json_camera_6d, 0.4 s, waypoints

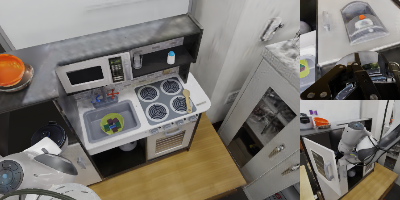R -383 217 764, -24 16 96, -97 -2 -24, 34. Camera 867, -1 -61 -79
{"arm": {"position": [-0.383, 0.217, 0.764], "rotation": [0.021, 0.987, -0.162, -0.971, -0.019, -0.240], "gripper": 0.034}}

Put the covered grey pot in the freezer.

{"arm": {"position": [-0.415, 0.167, 0.813], "rotation": [0.022, 0.986, -0.164, -0.971, -0.018, -0.240], "gripper": 0.000}}
